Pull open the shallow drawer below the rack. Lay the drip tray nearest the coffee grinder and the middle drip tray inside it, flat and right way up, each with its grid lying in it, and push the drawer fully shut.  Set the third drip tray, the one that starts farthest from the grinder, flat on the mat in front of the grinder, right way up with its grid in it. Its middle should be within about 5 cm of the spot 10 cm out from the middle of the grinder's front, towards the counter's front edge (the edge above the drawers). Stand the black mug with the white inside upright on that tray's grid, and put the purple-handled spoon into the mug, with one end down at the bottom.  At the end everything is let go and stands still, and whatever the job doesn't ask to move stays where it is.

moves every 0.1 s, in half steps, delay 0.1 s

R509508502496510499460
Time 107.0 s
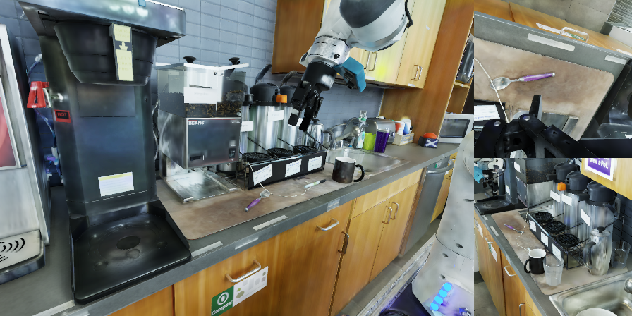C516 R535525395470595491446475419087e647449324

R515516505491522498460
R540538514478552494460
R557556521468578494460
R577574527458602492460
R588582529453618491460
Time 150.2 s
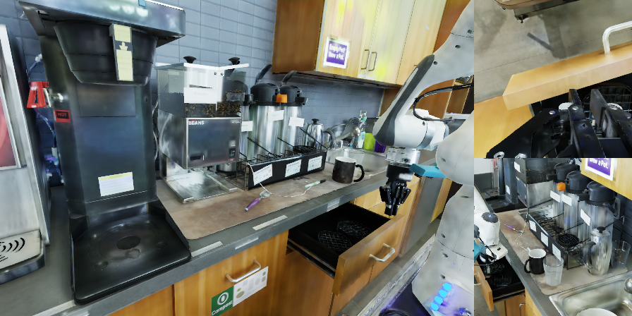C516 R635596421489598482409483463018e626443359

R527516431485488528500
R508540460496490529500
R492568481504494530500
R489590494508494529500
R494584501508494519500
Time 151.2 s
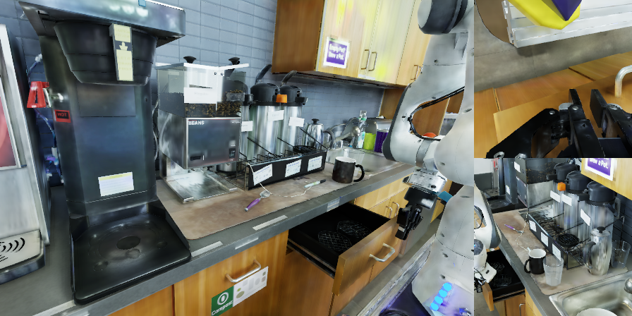C516 R638612413466592481419461456018e621450382

R468496533503500505500
R466494534504502507500
R448496554518502517500
R429496574530500527500
R413496593542500536500
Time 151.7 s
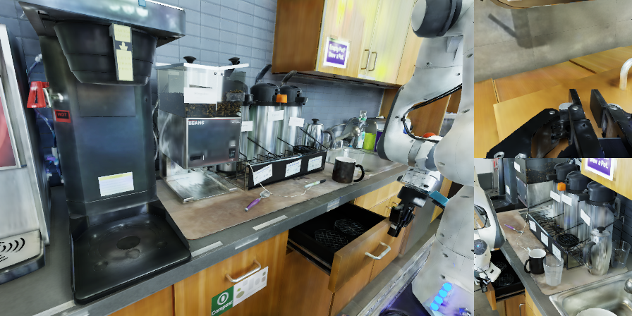C516 R633613420462592487421461453018e620452385

R404494608550500543500
R399492615553500548500
R396490619555498550500
R406488611550498547500
R415488601545498542500
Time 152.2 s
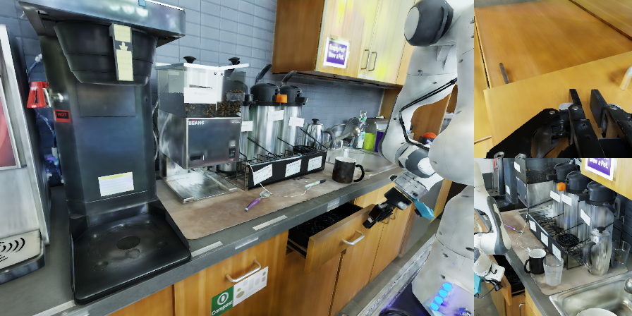C516 R619615437442580515430460440018e621456392

R429486582533496530500
R442484567523496522500
R450482555513498514500
R454480552508498511500
R457478548506500509500
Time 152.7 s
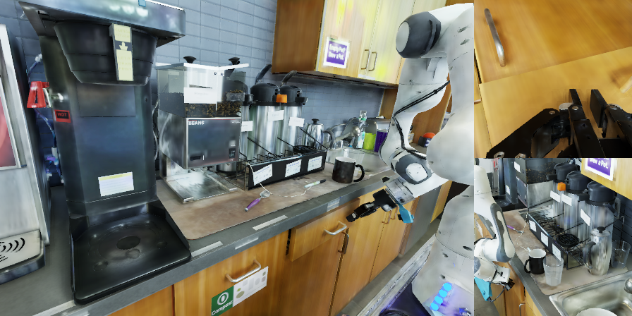C516 R611616447434571524435462435018e621460398

R460478545504500509500
R466478535504500507500
R473478528502500508500
R478478521501500506500
R479478519501502506500
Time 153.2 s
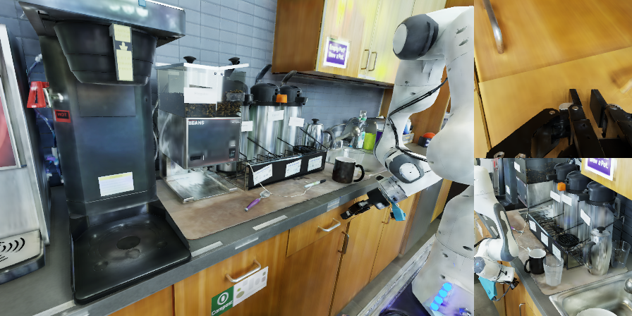C516 R608616451433570524436462433018e620461399

R481478516501502506500
R481478516501502506500
R483478516499502506500
R484480511501500506500
R489482508
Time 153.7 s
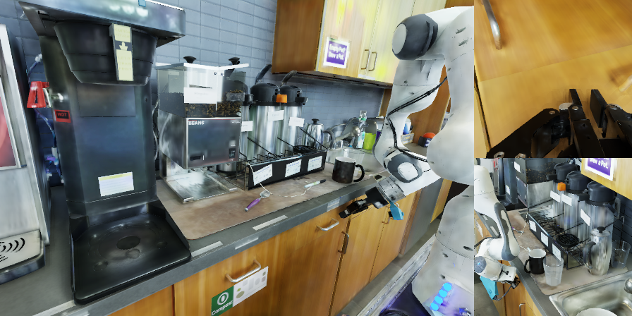C516 R607615453433570525436461434018e620461399

R491482506
R491482506
R491482506
R491484506
R491484506
R491484506
R491484506
R491484506
R491484506
R501474494
R510466480
R531448453
R550430424500500502500
R552404414489500498500
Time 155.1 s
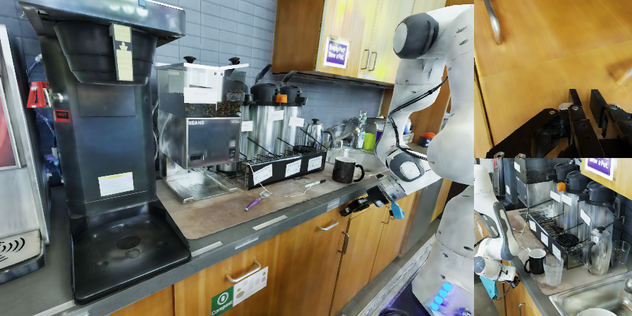C516 R609612452432569525436461434018e621458394

R542382414481502496500
R521350432472504492500
R506328448464506485500
R497316458459508478500
R495312464458510476500
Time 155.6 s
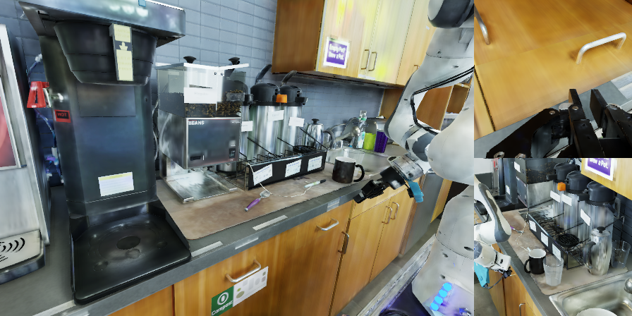C516 R613588445434574512434450443018e624447372

R495318476457520470500
R496324489455530468500
R491348516455548462500
R494372540458560455500
R505422534470548463500
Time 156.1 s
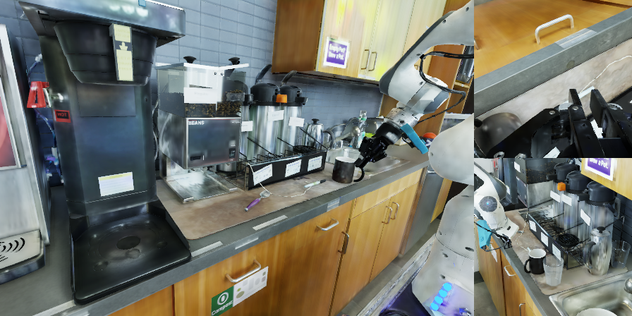C516 R609558447447585502419450468018e625442345

R508452549471558459500
R513474565472568455500
R510484590473582446500
R504490611476586444500
R507502594485564456500
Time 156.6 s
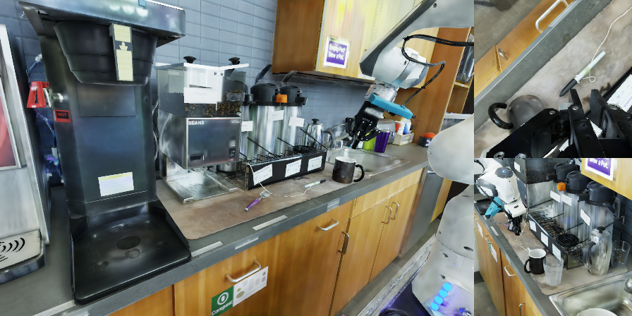C516 R604544460474596503405474519018e621442345

R497510617485566458500
R492516639485574458500
R474522663487576466500
R455532677487570474500
R454538663489556484500
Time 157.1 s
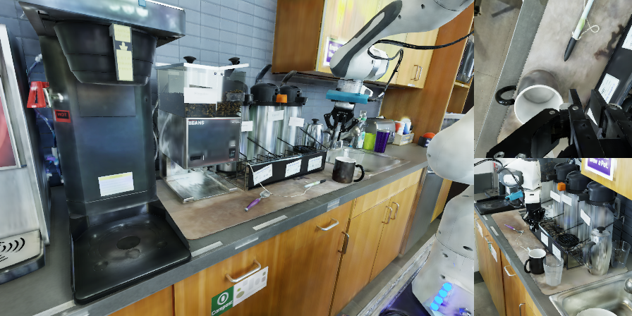C516 R595543481495600504421494560018e616444364

R460542645490544490500
R480536610492530491500
R494526581494522491500
R510516549494512491500
R520508527496506491500
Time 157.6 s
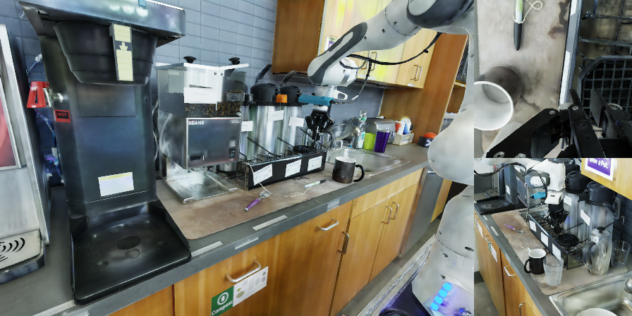C516 R586548500496600501435496576018e612451384

R527506513496502491500
R530506506496500491500
R529508504496498491500
R529510504496498491500
R526512505496500493500
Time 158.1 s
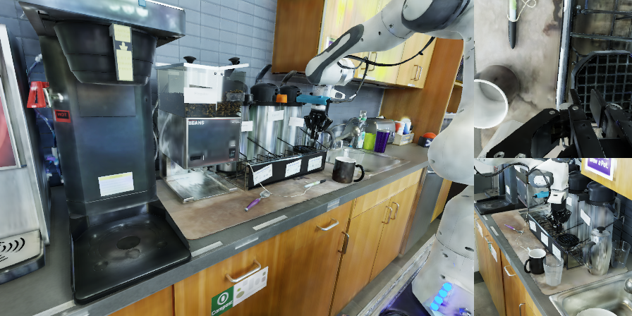C516 R587547501498600500436498577018e612453387

R517510505
R511506502
hold
hold
R500496498
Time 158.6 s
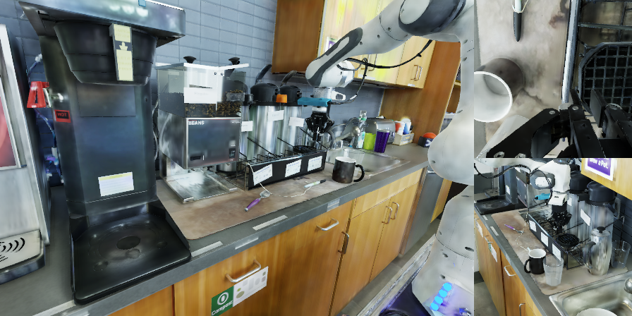C516 R589549502500600499436501577018e612454389

R500496498
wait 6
R493516504500498502500
R488532513500496502500
R488556513
R491576514
R493572516
R493562514504496501500
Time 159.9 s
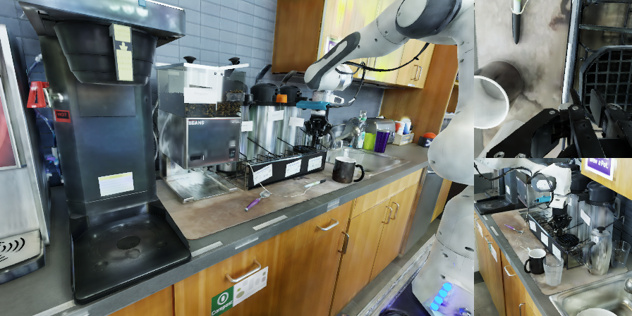C516 R588555502500600497436502577018e612455391

R494546511506496501500
R496536509506496501500
R496524509506496501500
R495518507506496501500
R495514507506496501500
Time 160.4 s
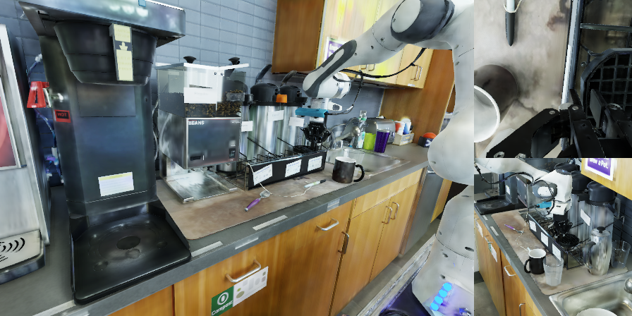C516 R588560503500600497436502577018e611457393

R495512507506496501500
R495514507506496501500
R495514507506496501500
R497512505504496499500
R498510500
R500510498
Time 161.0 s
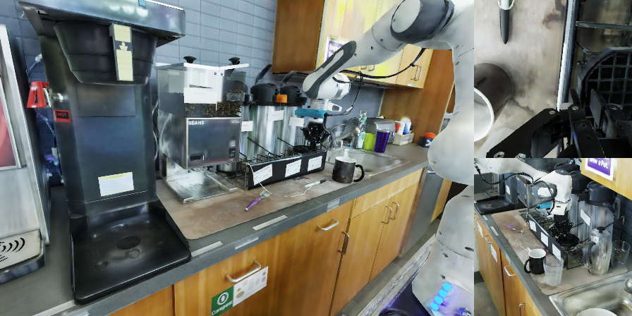C516 R587561504500600499435500576018e611457393

R501510496
R503510495
R503510495
R503508495
R503508495
R503508495
R503508495
R503508495
R503508495500500500483
R503508495500500500483
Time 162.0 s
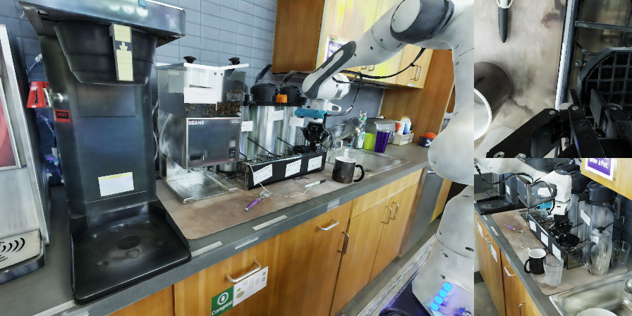C516 R587561505500600500434500575017e611457393

R503508493498500500485
R505508493498502500495
R505492493
R505476493
R508448488
R513420483
R514410479
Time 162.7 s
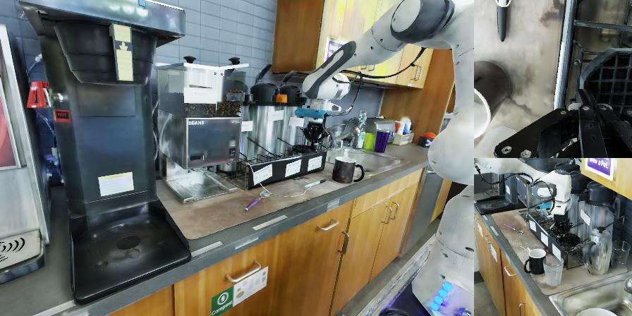C516 R587560505500600501434499575002e611456392

R512408477
R506428480
R503450483
R499466486
R500474488
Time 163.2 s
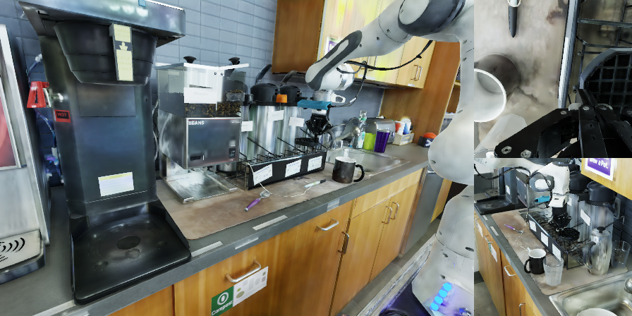C516 R589551503501600502434499575002e612454388

R500474488
R500472490
R498472492
R497476496
R494486501
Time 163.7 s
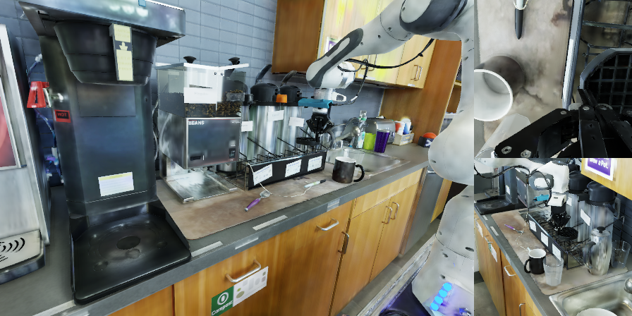C516 R590549502501600500434500575002e612453387

R495494505
R497502505
R499506506
R499506506
R499506506
R499506506
R499506506
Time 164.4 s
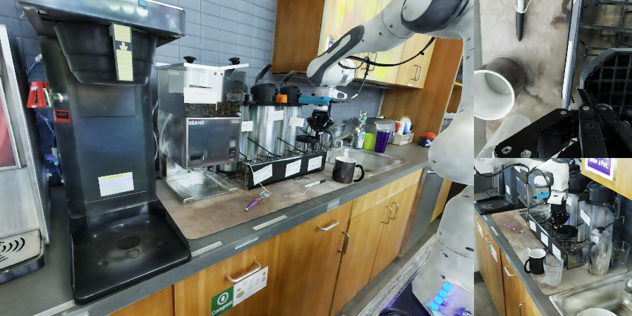C516 R589548501500600500435500576002e612453387

R499504504
hold
hold
hold
hold
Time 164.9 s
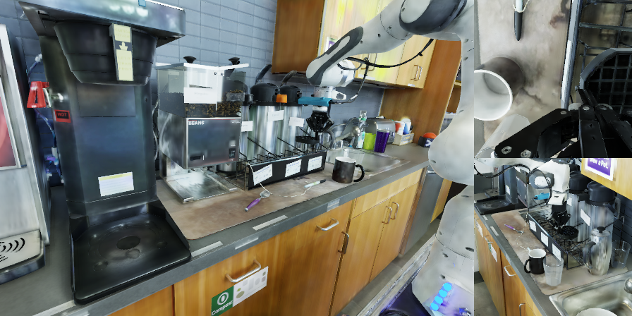C516 R589548502500600500435500576002e612453387

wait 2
R510498482
R519494465
R540490426
R557484388500498500499
R539482359502490500499
R514482342502484502499
R454488336505470503499
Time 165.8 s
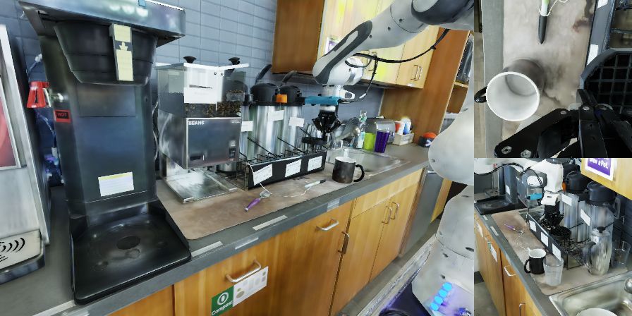C516 R595547491500600497433502574002e613449379

R407498333507460503499
R369506337509452502499
R351510341509448502499
R350512347509448502499
R356512354509448504499
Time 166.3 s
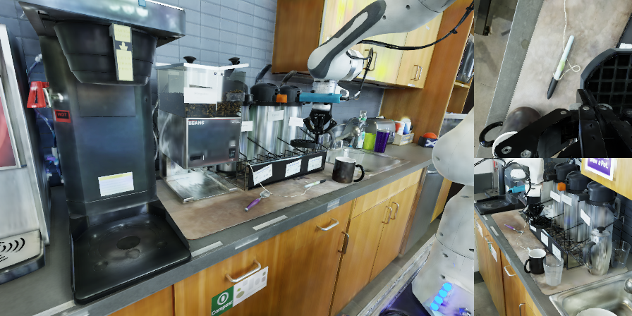C516 R573546464499600496415501553002e613443360

R359512360509448504499
R362512363509446504499
R362512367509446504499
R361512369509446504499
R359512372509448504499
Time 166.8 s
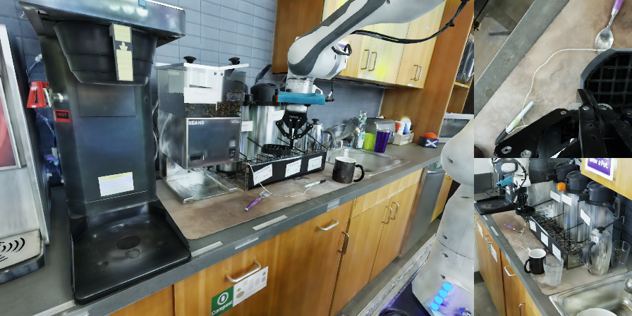C516 R543547439498600496402499521002e612442350

R360514374507448505499
R359520378507448505499
R358528384507448505499
R368550403505454503499
R380568421503460504499
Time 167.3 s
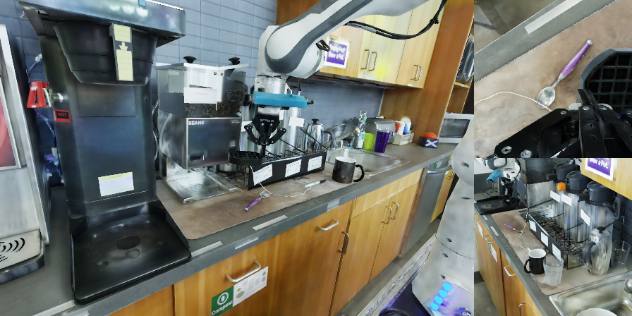C516 R512549410496600498401496484002e607442349

R411600455502472502499
R439622480504480501499
R465636501506488501499
R479638508506494501499
R491614506
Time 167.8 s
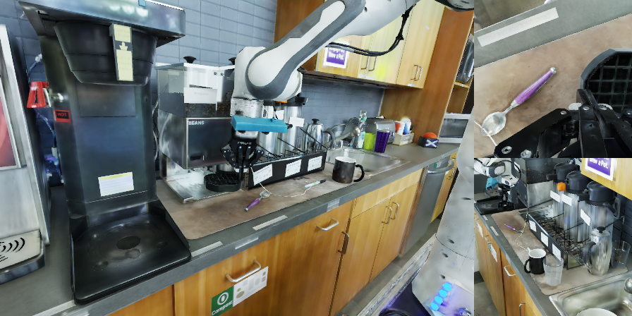C516 R500568403496600496405495471002e598445359

R496588503
R500562502506502501499
R502546502508502500499
R502536502509502502499
R502534502509502502499
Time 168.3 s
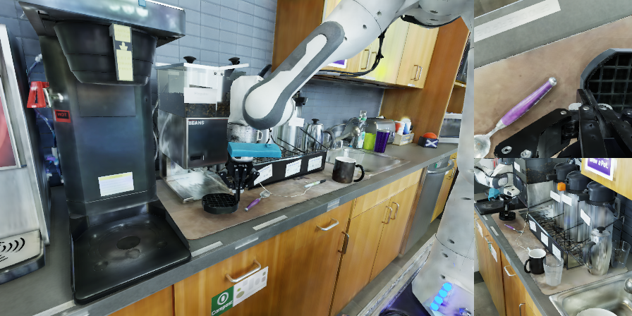C516 R500580404497600495405496471001e591449367

R504524501509500502499
R506516501507500503499
R506510501507500503499
R506506501509500502499
R506504501509500502499
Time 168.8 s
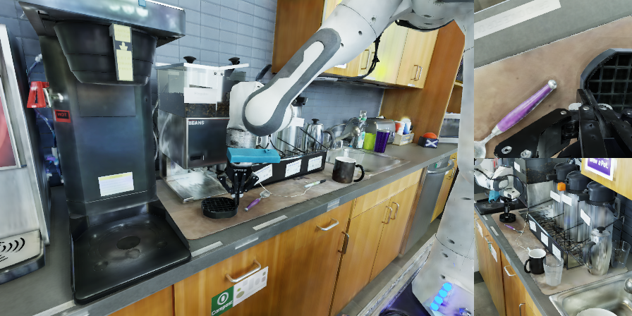C516 R499583404497600495405496471001e590450368

R506504499509500502499
R506504499506502501499
R507500496
R506498499
R506498499
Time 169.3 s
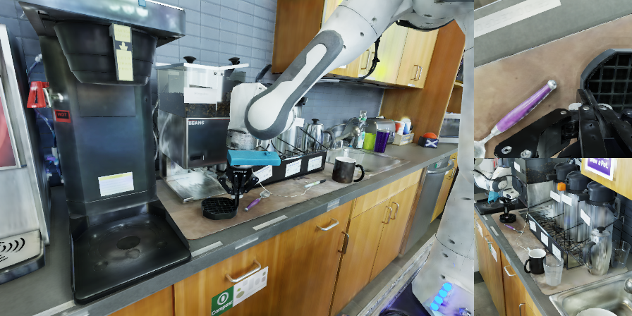C516 R499584404496600498404495471002e590450368

R506498499
R506498499
R504498499
hold
hold
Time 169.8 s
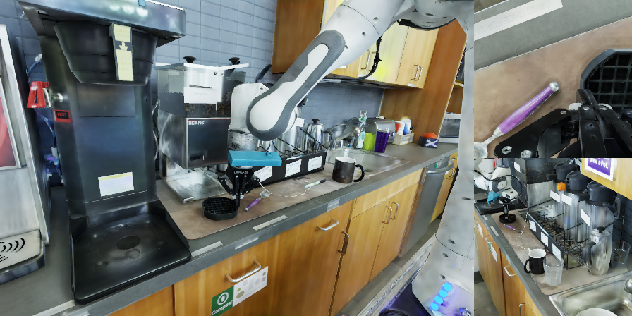C516 R500584404496600499404496471002e590450368

hold
hold
R500498502500500500516
R500498502500500500516
R500478500500500500515
R500460498498498500506
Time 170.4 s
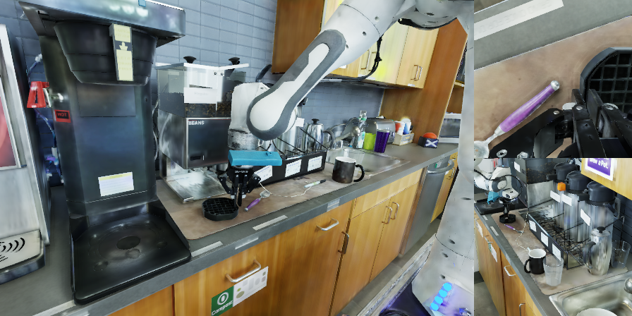C516 R500583404496600499404496471018e592449366

R509426504
R520396506498498498500
R551380528497498496500
R580376551497498495500
R613390575497496495500
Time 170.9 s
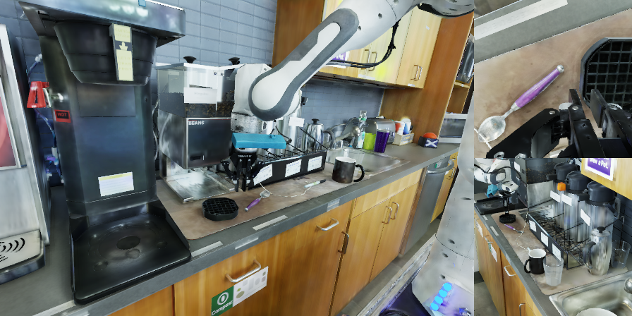C516 R503570407497600501404497472018e597446360

R634406585495494495500
R651432589495486497500
R661452589493482497500
R667474588494476499500
R669488588494472499500
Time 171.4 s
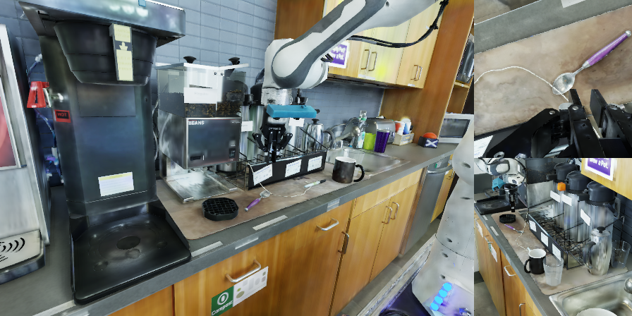C516 R532553428501600503406502466018e610442350

R669500588494468501500
R670506590494466501500
R668508592494464501500
R669508598496464501500
R670508602498464500500
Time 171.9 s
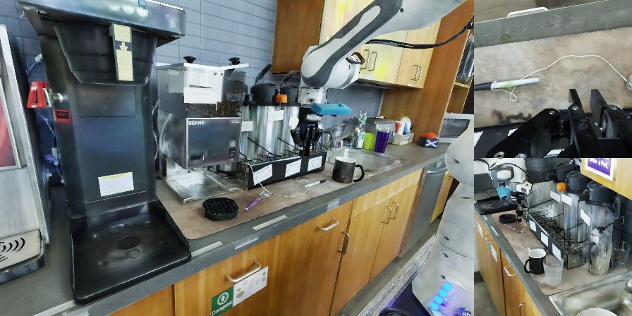C516 R565553447500600501413500450018e617441349

R668508604498464498500
R665510609498464498500
R659510616498464498500
R639512610497466496500
R621512604497470496500
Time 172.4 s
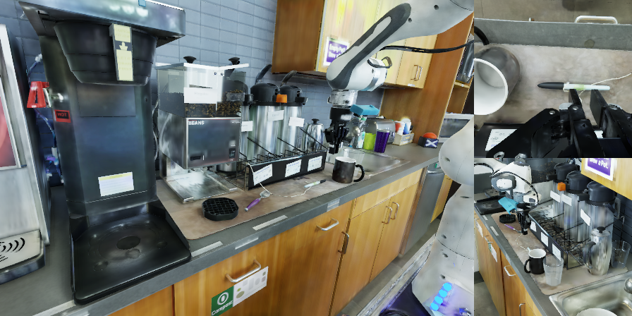C516 R594553461499600501423500436018e620442352

R586514582497476496500
R560512565497482496500
R532510547495486497500
R513508532496490499500
R505506524496492499500
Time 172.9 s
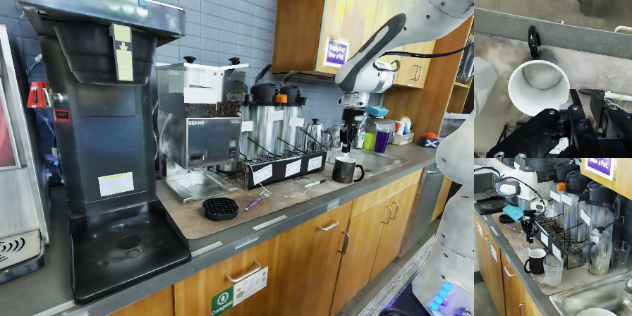C516 R609554472500600501430501429018e619443360

R504506518496494499500
R503506516496494499500
R503506516496494499500
R503506516
R500506512
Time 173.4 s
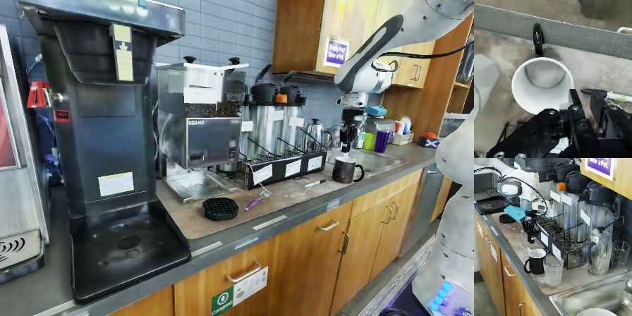C516 R609554473500600500432501427018e619443362

R498504509
R496500503
R496498499
R495496497
R497496496
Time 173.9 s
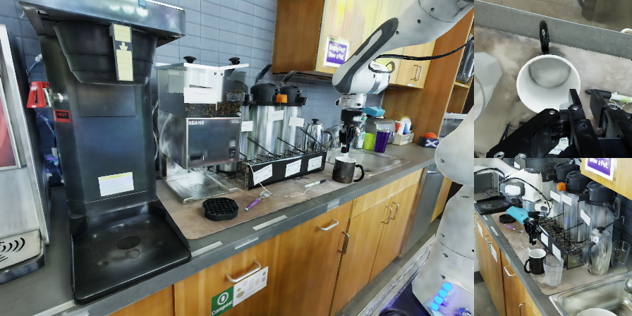C516 R609555475501600499432500426018e618443365

R497498495
R499498496
R499498496
R499498496
R499498496
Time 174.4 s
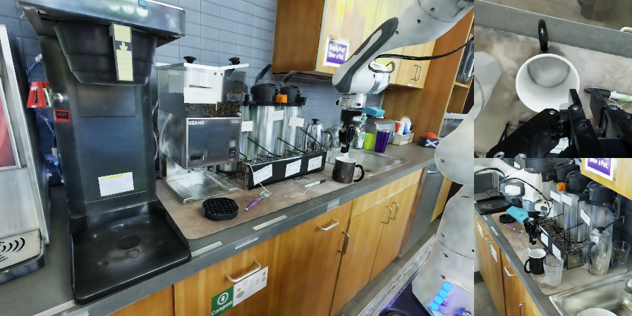C516 R609555475501600499432500427018e618443365

R499498496
R499512496500500500513
R499528496500500500513
R499552496500500500511
R498574498
R499584506
